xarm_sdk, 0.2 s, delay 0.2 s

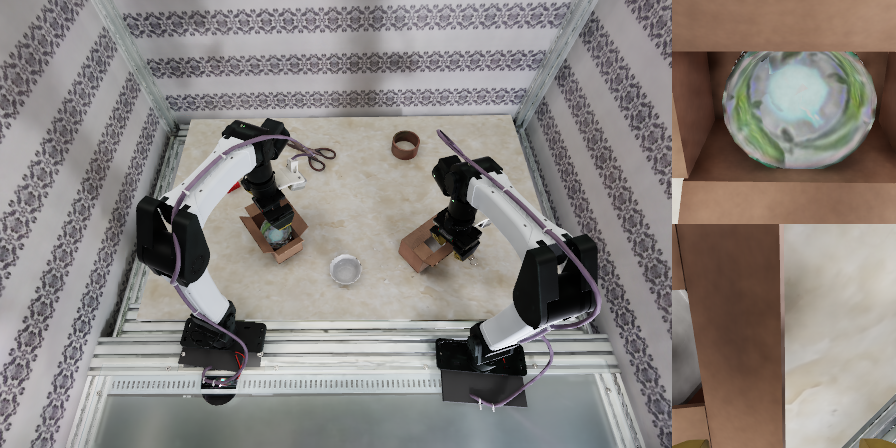R 219 -224 129, -12 -6 -99, -74 -66 13, 41. L 277 215 160, -1 1 -100, -75 -66 0, 92. Camera -193 -7 925, 50 6 -87, 9 -100 -2
right.set_servo_cartesian([219.5, -223.6, 128.8, 172.5, 1.9, -48.3])
right.set_gripper_position(373)
left.set_servo_cartesian([276.9, 214.7, 160.4, -179.7, 0.9, -48.9])
left.set_gripper_position(844)

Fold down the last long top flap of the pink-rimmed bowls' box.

right.set_servo_cartesian([237.0, -223.9, 141.8, 194.9, 1.1, -47.3])
right.set_gripper_position(564)
left.set_servo_cartesian([276.6, 215.0, 160.5, -179.7, 1.0, -49.0])
left.set_gripper_position(850)
